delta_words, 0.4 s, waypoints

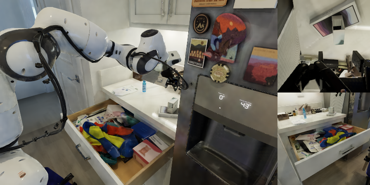R 173 354 771, 39 85 37, -72 3 69, 56. Camera 581, 0 45 89, 100 0 0

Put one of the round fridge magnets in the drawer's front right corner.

R left 74 up 93 near 105 tipaway 13 cw 4 tipright 12 open 2
